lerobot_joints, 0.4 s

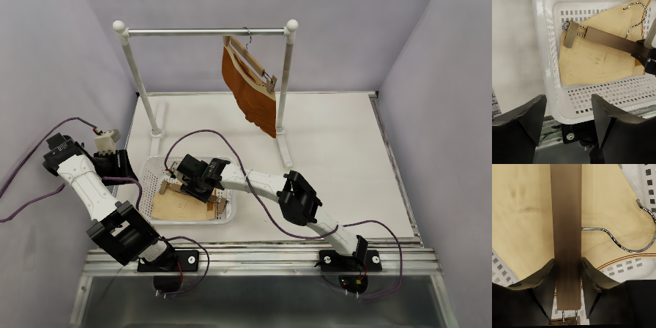R joints 66 140 125 -46 -1 -3, 225 208 55, 17 43 -88, 94 -35 1, 28. L joints 44 79 78 -79 31 40, 213 418 207, 46 -27 -85, -4 -96 28, 50. Camera -169 39 971, 50 1 -87, 0 -100 -1
{"right_j1.pos": 66.2, "right_j2.pos": 140.5, "right_j3.pos": 125.1, "right_j4.pos": -46.4, "right_j5.pos": -0.6, "right_j6.pos": -3.0, "right_grip.pos": 33, "left_j1.pos": 43.9, "left_j2.pos": 78.7, "left_j3.pos": 78.0, "left_j4.pos": -79.0, "left_j5.pos": 31.0, "left_j6.pos": 39.5, "left_grip.pos": 58}

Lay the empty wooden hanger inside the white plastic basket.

{"right_j1.pos": 66.7, "right_j2.pos": 137.4, "right_j3.pos": 112.8, "right_j4.pos": -29.1, "right_j5.pos": -2.1, "right_j6.pos": -4.0, "right_grip.pos": 0, "left_j1.pos": 43.9, "left_j2.pos": 78.7, "left_j3.pos": 78.0, "left_j4.pos": -79.0, "left_j5.pos": 31.0, "left_j6.pos": 39.5, "left_grip.pos": 58}
